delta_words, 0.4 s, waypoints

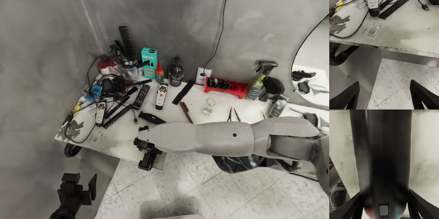R -48 698 278, 8 96 25, -96 1 29, 53. L -299 655 138, 0 51 86, 100 7 -4, 64. Base. Head -5 56. Camera 726, 0 83 57, 100 0 0

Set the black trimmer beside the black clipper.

R left 1 up 2 away 2 tipaway 0 open 16 L right 0 tipaway 0 open 1 B500500500
